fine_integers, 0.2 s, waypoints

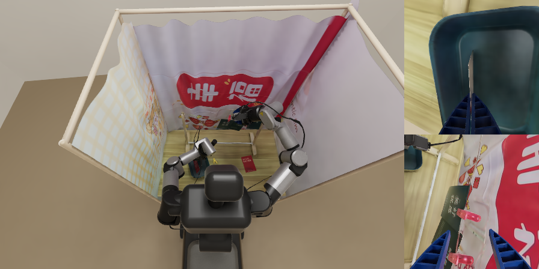R 544 -163 483, 41 50 -77, 82 16 54, 50. L 391 113 92, 0 32 -95, 26 -92 -31, 2. Camera -108 45 1456, 47 1 -88, -1 -100 -2
54372,-16305,48291,17101,23566,10577,4985,39137,11300,9227,-27977,-3708,-582,152

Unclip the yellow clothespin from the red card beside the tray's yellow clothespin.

54360,-16293,48316,17113,23562,10559,5072,39144,11288,9152,-27977,-3722,-559,4060
